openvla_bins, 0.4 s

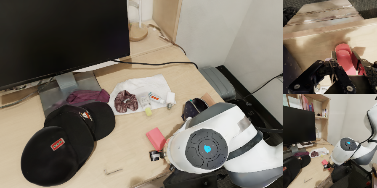R 86 197 666, -7 30 95, -98 15 -12, 36. Camera 686, 0 -61 -79

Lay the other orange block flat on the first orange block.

128 128 128 128 128 128 69
